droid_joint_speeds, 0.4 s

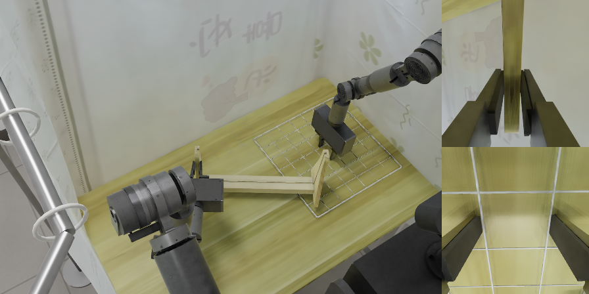R joints 6 97 78 65 23 34 77, 532 -292 13, 0 -1 -100, -100 0 0, 53. L joints -27 93 95 -113 33 73 -8, 604 157 194, 82 -51 -27, 53 85 0, 12. Camera -58 478 1364, 48 -29 -83, -52 -85 0

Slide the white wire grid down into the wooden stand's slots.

[0.00, 0.00, 0.00, 0.00, 0.00, 0.00, 0.00, 0.85, 0.24, 0.08, 0.43, 0.84, 0.39, 0.25, -0.68, 1.00]
